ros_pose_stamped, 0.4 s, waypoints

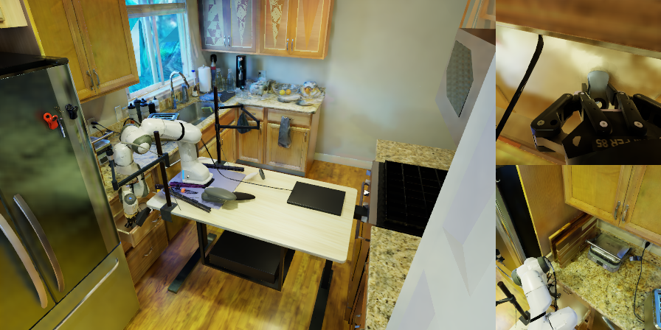R 290 326 -277, 38 -23 -90, -8 96 -28, 32. Camera -1023 1468 1090, 32 -80 -50, -93 -38 0
pose: {position: {x: 0.2897, y: 0.3259, z: -0.2772}, orientation: {x: -0.069, y: 0.971, z: -0.133, w: 0.185}}
gripper: {position: 0.0320}

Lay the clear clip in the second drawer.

pose: {position: {x: 0.2892, y: 0.3240, z: -0.2769}, orientation: {x: -0.070, y: 0.971, z: -0.134, w: 0.183}}
gripper: {position: 0.0001}
